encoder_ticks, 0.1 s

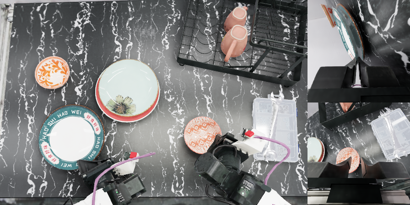R joints 53 67 36 -29 53 71, 244 -171 112, 82 -25 -52, -42 -88 -24, 35. L joints -62 85 27 -36 -59 -2, 186 257 43, 73 44 -52, -48 -22 -85, 5. Camera 123 39 1025, 25 0 -97, -1 -100 0
2650,2811,2462,1713,2652,2852,35,1346,3019,2352,1634,1375,2027,5

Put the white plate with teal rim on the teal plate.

2650,2811,2462,1713,2652,2852,34,1346,3039,2325,1710,1359,2027,0
